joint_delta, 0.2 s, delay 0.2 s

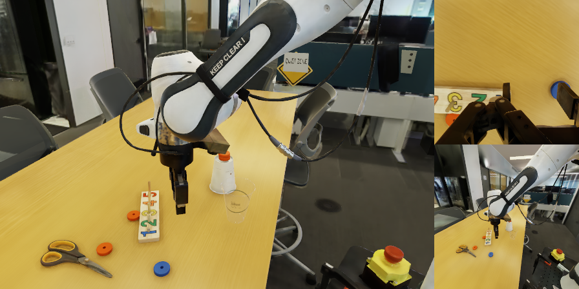R joints -16 12 26 -128 -8 137 -39, 530 97 125, -2 -1 -100, -83 56 1, 55. Camera 90 485 555, 58 -69 -43, -75 -66 3

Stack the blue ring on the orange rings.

R548542501465456582591501
